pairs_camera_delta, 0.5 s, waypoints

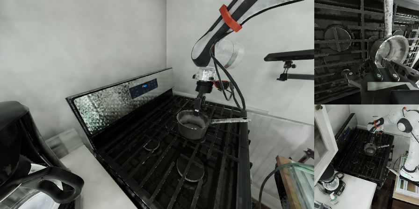R 216 46 540, -12 95 27, -59 15 -79, 31. Camera 444, -4 -88 -48

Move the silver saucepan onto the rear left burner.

position x=-1 y=+4 z=+2 grip=-31
